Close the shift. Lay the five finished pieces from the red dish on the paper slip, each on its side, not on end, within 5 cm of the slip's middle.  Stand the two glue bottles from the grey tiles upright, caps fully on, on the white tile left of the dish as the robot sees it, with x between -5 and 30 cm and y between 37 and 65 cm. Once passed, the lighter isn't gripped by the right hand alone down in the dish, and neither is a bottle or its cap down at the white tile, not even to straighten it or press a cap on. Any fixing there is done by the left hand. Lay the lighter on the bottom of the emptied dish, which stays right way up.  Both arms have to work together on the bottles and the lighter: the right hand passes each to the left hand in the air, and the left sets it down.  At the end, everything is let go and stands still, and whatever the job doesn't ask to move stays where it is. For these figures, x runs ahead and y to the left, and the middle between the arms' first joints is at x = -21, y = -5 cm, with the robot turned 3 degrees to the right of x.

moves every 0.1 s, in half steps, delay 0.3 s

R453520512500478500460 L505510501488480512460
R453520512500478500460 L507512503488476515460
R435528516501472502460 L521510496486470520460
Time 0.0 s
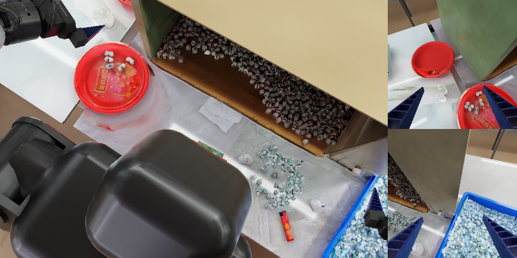C580 R607734260513557581599500484104e567653159 L433736367566558548556504417103e372707274

R409540523500458500463 L515526498473452526460
R388550528498450501475 L526528496469448526471
R391548529500450500489 L520544487465446524486
R388546528500450500500 L515556479463446520500
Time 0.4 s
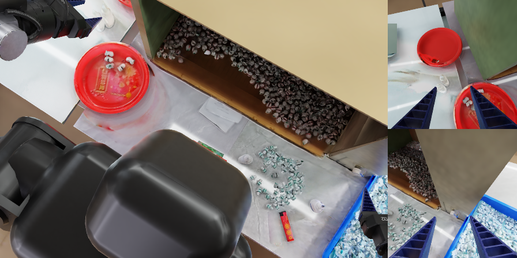C580 R592741263493556582600500509045e570657161 L434741368542574553577502436044e373705281

R390548527500450500500 L506580468459446513500
R390548527500450500500 L500592462459446509500
R389548530501450502500 L495606454457444503500e538510531
R388544531501450502500 L494608452458444500500e526506524
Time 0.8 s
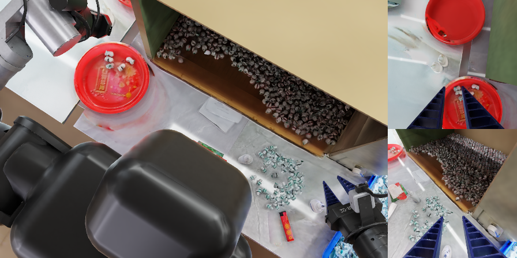C580 R568751269464557574590499544035e577665169 L436753364510591540596501473030e381706298

R389544530501450502500 L489566471475468501500
R391546529500450500500 L498520489491492501500
R437526520500472500500 Le492484510
R482506509500492500500 Le491484508
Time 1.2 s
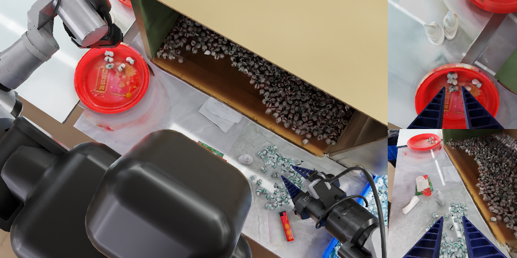C580 R545761274439556556568500573035e581678179 L434772355499599516600500507030e388709304

hold
hold
hold
hold
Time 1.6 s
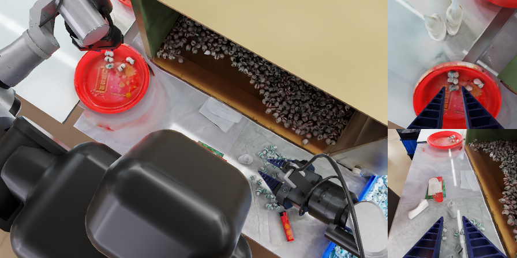C580 R537764276433557548558500581035e582686186 L435772355499599515600500507030e388708305

hold
hold
hold
R470524521500498500500 L499538503500510500500
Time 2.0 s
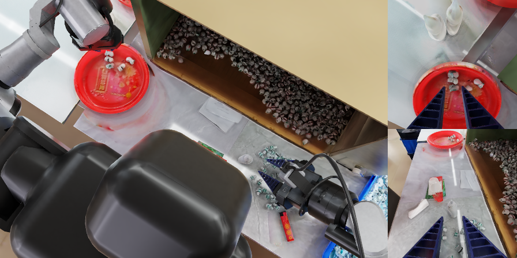C580 R537764276433557548558500581035e582687187 L434772356499599516600500507030e388708305

R440548539500496500500 L497574507500520500500
R444538534 L493566500498512501500
R470522521 L495536499
R490510511500500500494 L498514501500500500494
R498504504501500502494 L499506498500500500494e496492505
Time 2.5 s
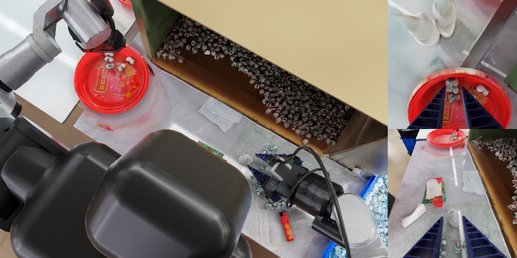C580 R529771282432557547557500582035e581692191 L434782356501599516600500499030e388709304

R501502502500500500488 L500502500500500500488e494490506
R500500500500502500488 L499502498500500500488
R500498500502500499488 L500500500500500500488
R499500498500500500489 L499500498500500500494
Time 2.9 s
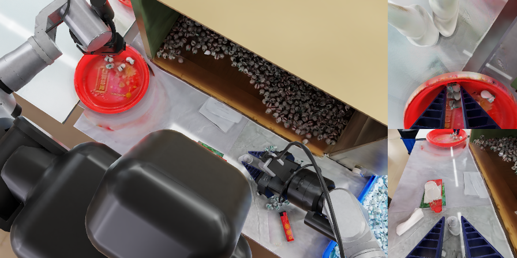C580 R527773283432557546557501582026e580695193 L434783357501599516600500499023e388709303

R500498500500500500491 L499500498500500500494
R501498502500500500491 L500500500500500500494
R501500502500500500495 L500500500500500500504
R501500502500500500495
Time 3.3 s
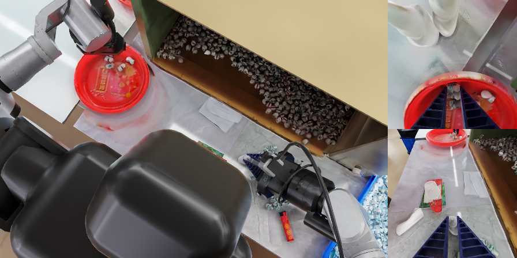C580 R527773283432557547557500582016e580695193 L434783357501599516600499499023e388709304

R500500500500500500495
R500468496500498500504 L512464485505496501500
R500438488500496500500 L524428471510492501500
R499424487503494501500 L567442452526484500500
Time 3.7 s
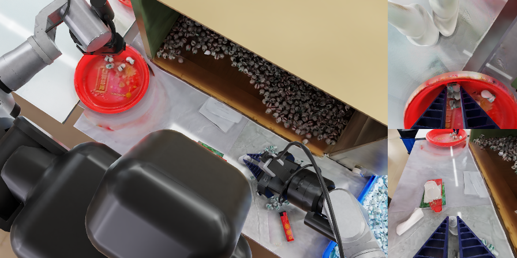C580 R527773283432557547557500582016e581693193 L434783357501599516600499499023e388709303

R496426486503494501500 L594474435539474502500
R496458490 L617492412539478502500e577560492
R498486497 L617490419539476507500e602484594
L619492422538476509500
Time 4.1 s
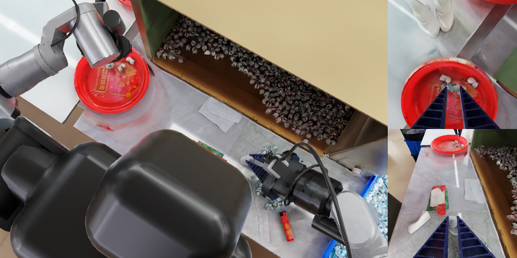C580 R528759280431556545554500584016e583687191 L444774348494594533599501515023e392710305

L613490436548470517500e802326690
L610488447541488517500e793352626
L608482466538506516500e760378568
L619478488521536508500e686394532
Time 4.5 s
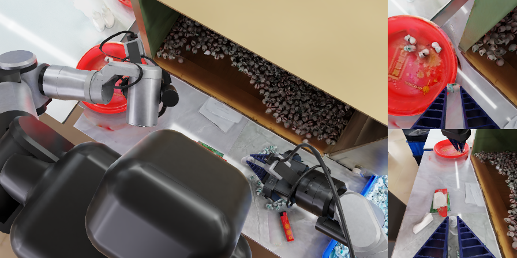C580 R527757280430556545554499584016e583685190 L469774330490590543596497528023e415708316

L630486486493560500500e591428510
L623498471474560500500
L625504466469558500500
L624506469471556502500
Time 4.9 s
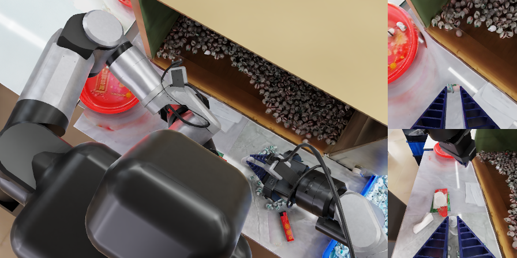C580 R527757280430556545554500584016e583685190 L492773321496586550600501506023e447692327

L619508472471556506500
L576530486483532503500
L536552501497506499500e517542473
L504548500e502542480
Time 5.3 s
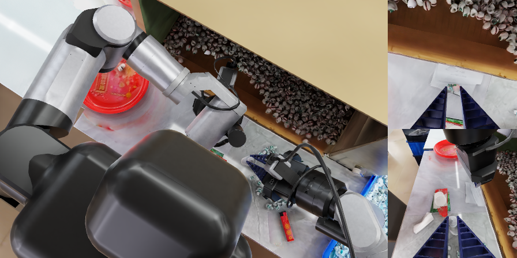C580 R527757280430556545554500584016e583685190 L517775313510596526592501461023e455688326

L501528497
L504508502500500500514
L502502499500500500508
hold
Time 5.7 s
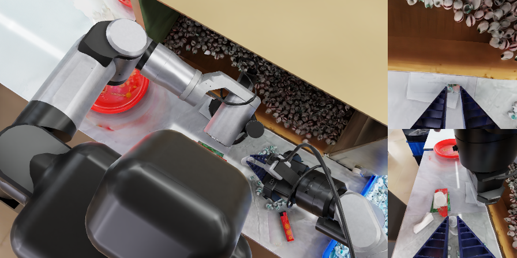C580 R527757280430556545554500584016e583685190 L521783313511596525591500459023e458692322

hold
hold
hold
L493466493502502499510
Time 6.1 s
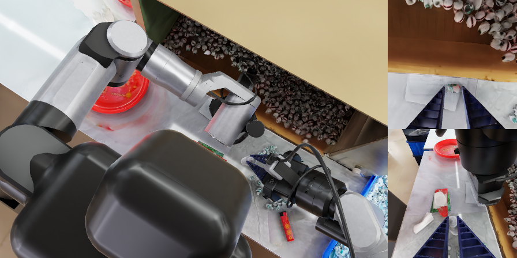C580 R527757280430556545554500584016e583685190 L521784313511596525591500459031e458692322

L487432487502504499510
L488434491513532490507
L483454499523556484500
L470468497523564481500e425486534
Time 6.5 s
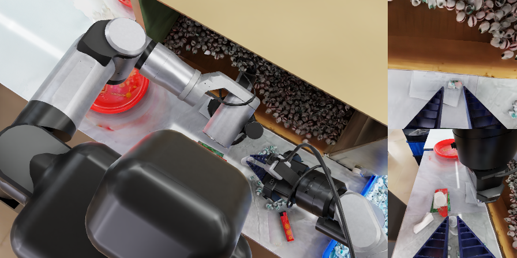C580 R527757280430556545554500584016e583685190 L519777312511596526591501458040e455690324

L471466499522564479500e408488533
L465472496519562477500
L465472493517564473500
R451500528 L458476493512562474500
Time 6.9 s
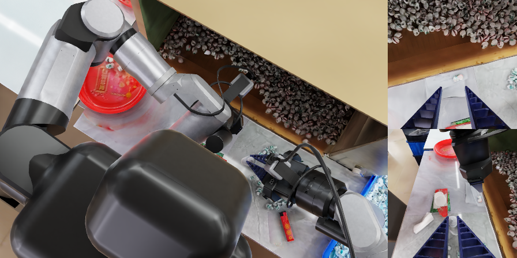C580 R527757280430556545554500584016e583685190 L516768314538587532565500424041e442684331

R403500557 L458480488508562471500
R372494571 L432482476505556474500e339468474
R377496571 L402484466503550477500e338466454
R376496569 L387490450499542479500
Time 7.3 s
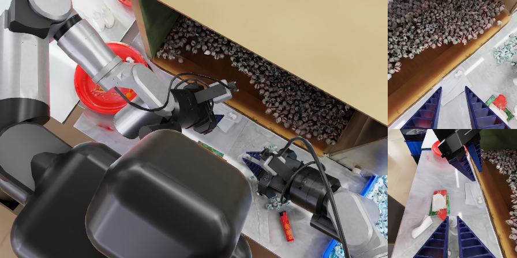C580 R519758286431557545555501583016e583689196 L510761313568572516522500403041e416678332

R377496568 L378500439498538482500
R428498539 L423506458495520491500
R480500513 L467510492e471500476
R504504502 L498502504
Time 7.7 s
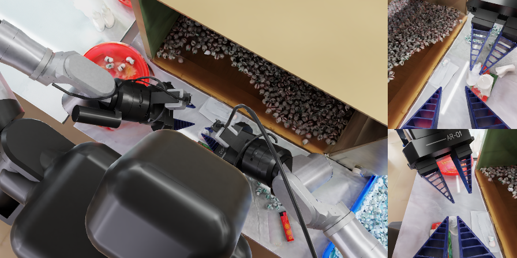C580 R494757300431556545554500584016e580698212 L489758302581559491488501401041e389672324

hold
hold
hold
hold
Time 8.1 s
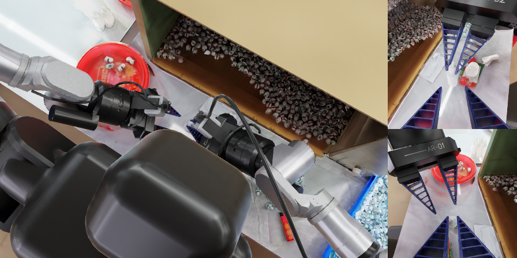C580 R491757302430556545554500584016e577702217 L485759301580559489487500401041e382674319

hold
L528520497502484499500
L555540494502470499500
L549532484498482501500
L529520494
L512510504500500500494
L503506501500500500494
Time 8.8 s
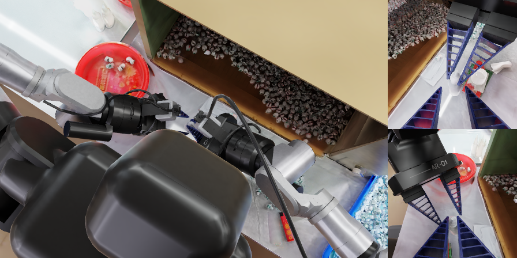C580 R491757302430556545554500584016e577702218 L493765300581559500500500400041e386681321

L501502502500500500487
L501500502500500500487
L498500501500500500487
L498500501500500500487
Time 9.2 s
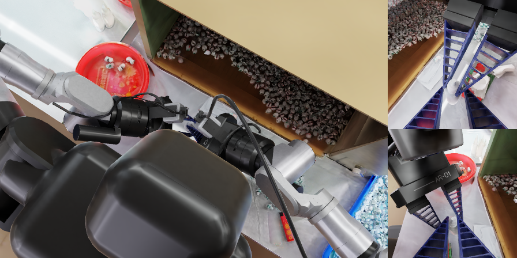C580 R491757302430556545554500584016e577702218 L495766301581559500500500400032e389684322

L500500500500500500487
L500500500500500500489
L500500500500500500490
L500500500500500500494
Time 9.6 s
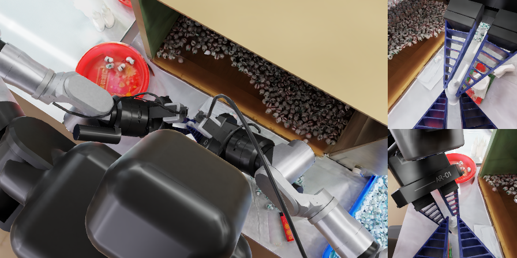C580 R491757302430556545554500584016e577702218 L495766301581559500500500400017e389684322

R502500499500500500519 L500500500500500500494
R502500499500500500519 L500500500500500500494
R505496497500500500513 L500500500500500500504
R509494495
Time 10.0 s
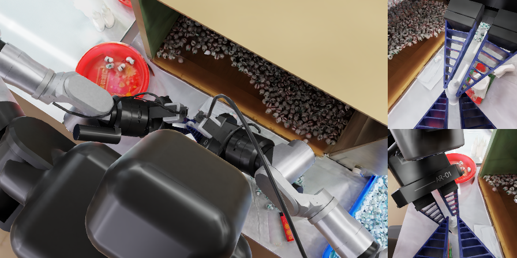C580 R491757302430556545554500584021e577702217 L495766301581559500500500400017e389684322

R533476477 L466500502
R558462460500502500500 L432500504
R587466442500514500500 L407504531501486502500
R600474429500522500500 L400504559500476500500
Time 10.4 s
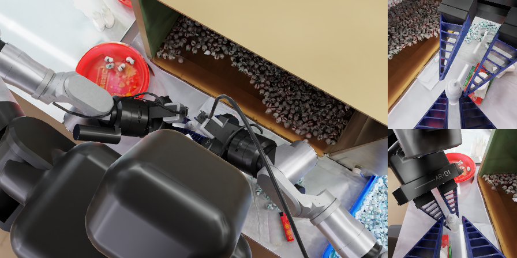C580 R494756300430556544554500584033e579698213 L493766301581558500500500400017e386683319

R605482419498524501500 L396508575498472501500
R606482421500524500500 L393514586500470504500
R609494422499526498500 L395512585502470503500e448478426
R609500422497526499500 L395510585503470501500e464476445
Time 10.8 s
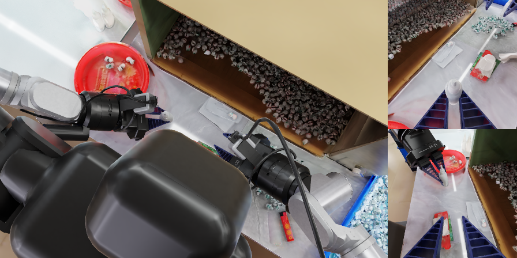C580 R514750286436556553564500577033e584683194 L473766311581558510513499401017e373676309

R611512420498528501500 L384510594501466502500e484462477
R617520419497528499500 L381512596502466503500
R623534413497528499500 L390510588502470503500
R624540415497530499500 L397508582501472502500
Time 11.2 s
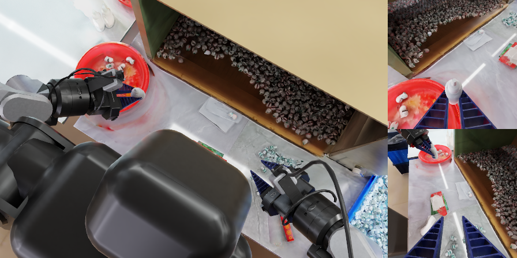C580 R536748272446556564576499565033e580667174 L453768328577558528535499406017e366669301

R619546418497530499500 L396510583501472502500
R610546423499526498500 L394510584501470502500
R609550426500526500500 L395508585502470503500
R609550426498526501500 L397506584501470502500
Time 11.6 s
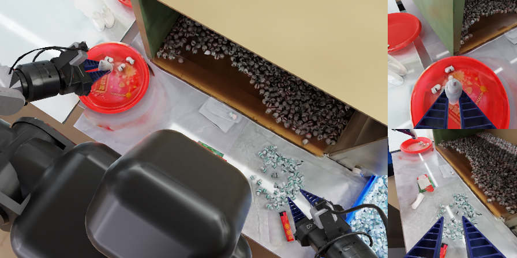C580 R559756255459556572587500549033e570667161 L432769346569558544554499416017e367664301

R567530457498516501500 L398510586501470502500
R522510486 L397514584501470502500
L435536554501482502500
L470556523502494503500
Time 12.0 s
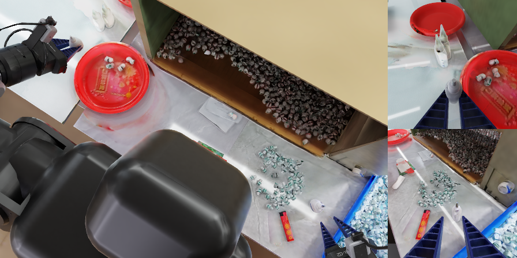C580 R579764242471557577594500535033e564673156 L411771363557559558572499430017e367666301

L493546507
L496526505
L499510503502500499524
L497504499500500500524
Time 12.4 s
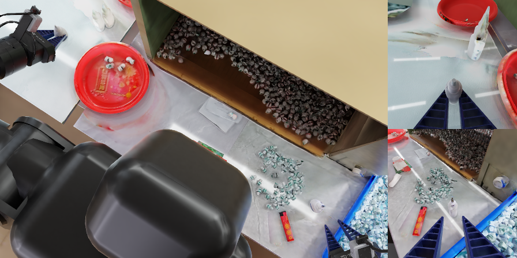C580 R579764242471557577594500535033e564674156 L402779370551559562577500437017e367674300

L498498501500500500516
hold
hold
hold
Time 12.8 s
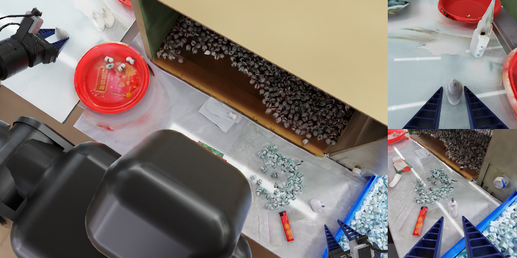C580 R578764242471557577594500535033e564674156 L402781371551559563577500437040e367676300

L485480479
L467460457
L482460432500498500489
L507468416501496497489
L547480401501492495493
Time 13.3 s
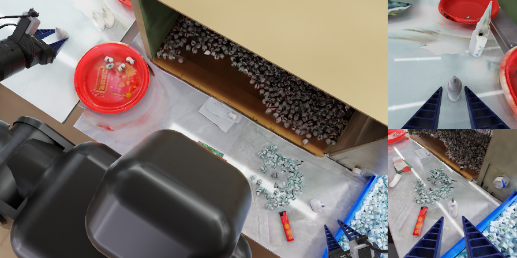C580 R578764242471557577594500535033e564674156 L399776367551558563577500437040e366672299

L568488400502488496500
L600494418497488495500
L613500440493490500500
L629502477488496503500
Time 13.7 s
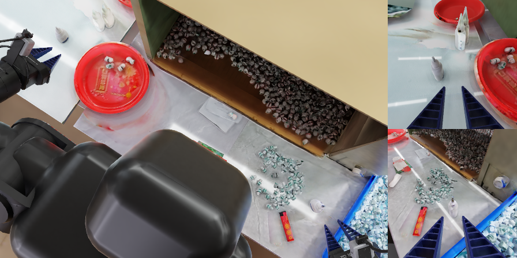C580 R578764242471557577594500535033e564674156 L405772349548556567580502441030e364666296

L634506500483498506500
L639504520483498506500
L639508520481498507500
L594500515489502502500
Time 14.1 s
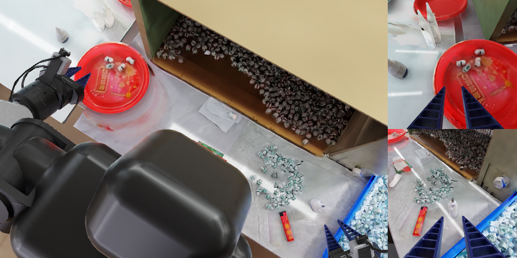C580 R578764242471557577594500535033e564674156 L427774343541564565583502445030e364671295

L546494507
L504502500
hold
hold
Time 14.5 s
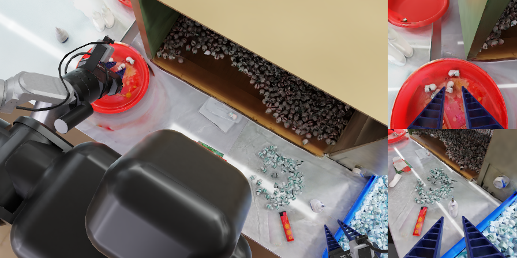C580 R578764242471557577594500535033e564674156 L445774345539570559583500445030e369680302

hold
R489524535 L512528523499506503500
R476550568 L526554547499514503500
R475540562 L523540545502510499500
R484522538 L510522527
R493510516501498497494 L505510509500500500494
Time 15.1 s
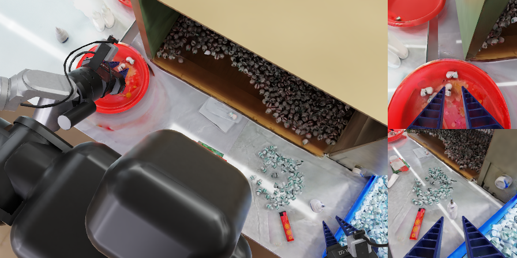C580 R577769249471557577594500535033e565677158 L448780349542571556580500440030e370683303

R499504505499500498494 L504504502500500500494
R500502500500500500488 L500502500500500500488
R498500501500500500488 L500502500500500500488
R500500500500500500488 L500500500500500500488
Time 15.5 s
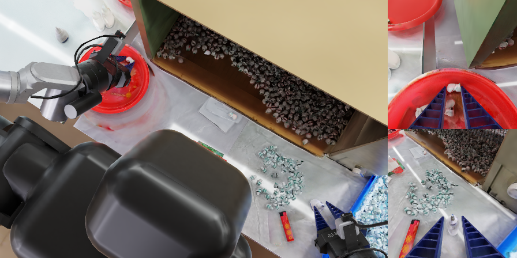C580 R575772253471557577594500535029e567682161 L449783352543571556580500440025e372687304

R500500500500500500489 L500500500500500500494
R499500498500500500491 L500500500500500500494
R502500499500500500491 L500500500500500500494
R502500499500500500495 L500500500500500500504
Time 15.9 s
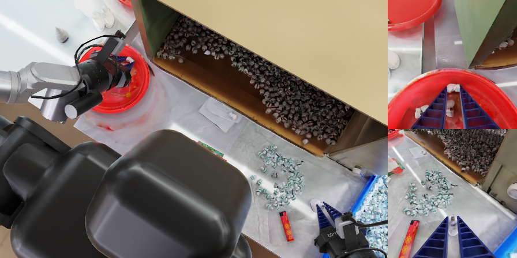C580 R574772254471556577594500535016e567682161 L449783352543571556580500440023e373687304

R500500500500500500495
R490460506500496500494 L499470472
R478420511500492500504 L502440445
R435436532502480499500 L557442437500504500500
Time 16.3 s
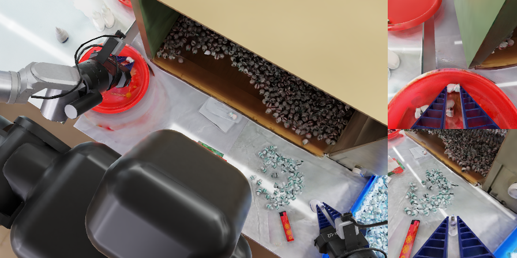C580 R574772253471556577594500535016e568680161 L449783352543571556580500440023e372686304

R399474545500468500500 L605458442
R384486552501464502500 L632466443e547604497
R388486555501464502500 L628470445e564616489
R385488554501464502500 L627478448500502496500
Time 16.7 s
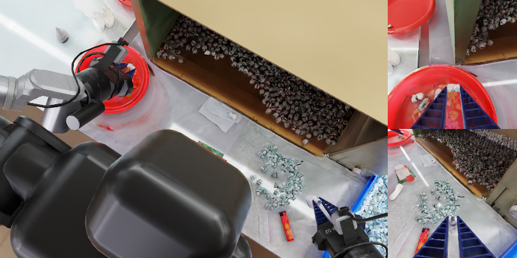C580 R563762259461557572588500547016e571673163 L458774342541571557580502439023e375689304

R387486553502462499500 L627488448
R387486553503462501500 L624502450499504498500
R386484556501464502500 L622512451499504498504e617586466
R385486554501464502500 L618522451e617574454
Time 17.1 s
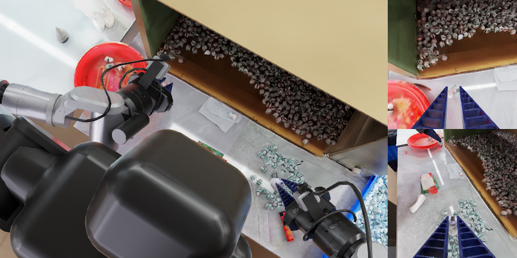C580 R541760269444557560573500568016e579677175 L484770330543571556579501438018e391711302

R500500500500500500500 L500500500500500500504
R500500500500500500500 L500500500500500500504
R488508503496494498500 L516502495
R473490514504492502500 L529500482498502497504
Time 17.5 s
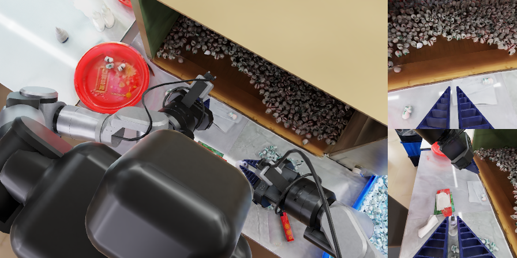C580 R525758277434555551561500579016e583684186 L501772323545571554577499436011e409725297

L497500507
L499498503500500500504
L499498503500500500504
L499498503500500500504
